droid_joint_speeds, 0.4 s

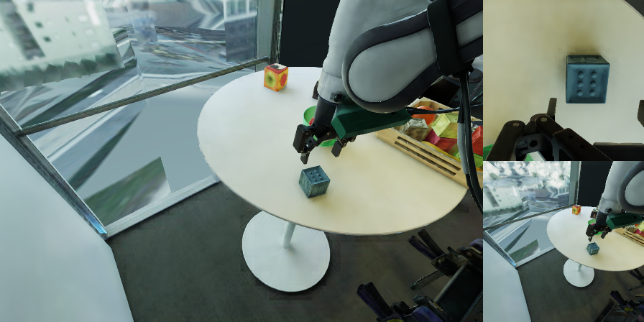R joints 2 12 5 -128 0 139 24, 541 65 115, -2 2 -100, 28 96 1, 80. Camera 312 441 511, 59 -39 -71, -56 -83 -1

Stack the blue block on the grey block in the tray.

[-0.01, 0.00, 0.01, 0.00, 0.00, 0.00, 0.00, 0.09]
